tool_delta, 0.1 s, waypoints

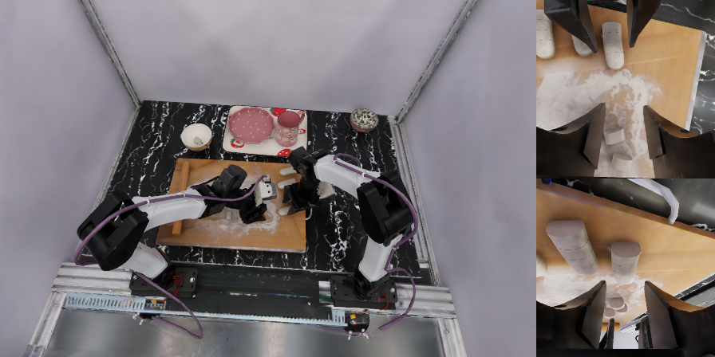R 94 879 408, -12 99 -6, 29 -3 -96, 44. L 3 851 377, 79 60 10, 15 -4 -99, 44. Camera 934, 2 86 51, 100 -2 0

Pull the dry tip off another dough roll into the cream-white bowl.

R500500495501499499501 L517488520513505496501
